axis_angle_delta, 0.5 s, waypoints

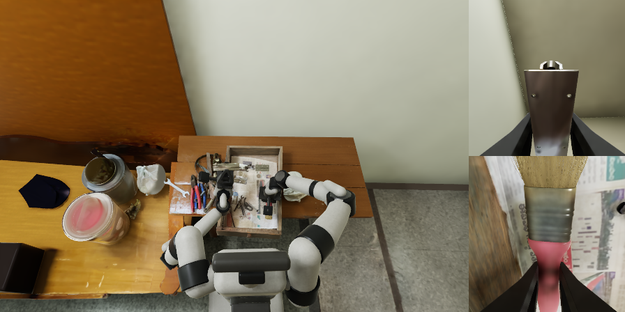R 382 -134 54, -4 -12 -99, 18 98 -12, 17. L 391 68 396, 1 -13 99, -100 0 1, 32. Camera -106 23 1278, 53 1 -85, -2 -100 -3

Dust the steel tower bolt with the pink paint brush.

right position: 0.4 0.4 -3.2; rotation: 0.56 -0.74 -0.36 0.6; gripper: 3.6
left position: 0.0 0.0 0.0; rotation: -0.98 -0.19 -0.07 0.1; gripper: 0.0
